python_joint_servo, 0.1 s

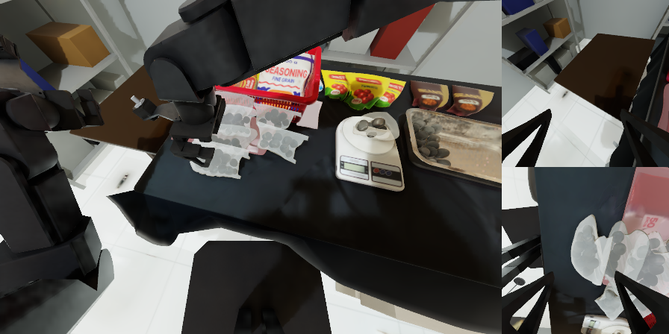R joints -103 -3 108 -100 -105 -13 69, 431 117 105, 0 1 -100, 100 -8 0, 89. L joints 11 -27 19 127 10 6 -89, 497 421 147, 75 38 -54, 34 -92 -18, 99. Torso joints 140. Base. Camera 217 25 380, 51 0 -86, 1 -100 0
right.servo_j([-1.791, -0.056, 1.880, -1.739, -1.830, -0.229, 1.204])
right.gripper.move(0.089)
left.servo_j([0.197, -0.475, 0.324, 2.213, 0.176, 0.110, -1.551])
left.gripper.move(0.099)
torso.move(0.140)
base.move(0.000, 0.000, 0.000)

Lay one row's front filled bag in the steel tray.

right.servo_j([-1.761, -0.056, 1.902, -1.736, -1.807, -0.232, 1.179])
right.gripper.move(0.090)
